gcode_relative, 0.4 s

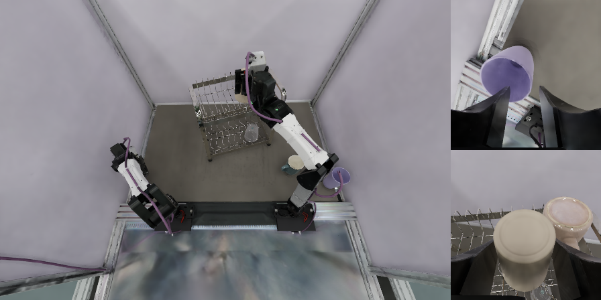R 443 -58 469, 98 18 -6, 18 -98 -2, 70. L 152 472 125, 22 30 -93, 50 -85 -16, 42. Camera -167 12 965, 49 3 -87, 0 -100 -3

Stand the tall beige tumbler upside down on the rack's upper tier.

T1 G91 G1 X3.7 Y3.9 Z-30.7 A-1.7 B1.9 C0.0 S29.3
T2 G91 G1 X-8.7 Y-8.6 Z-36.0 A-2.0 B1.8 C-0.1 S41.4
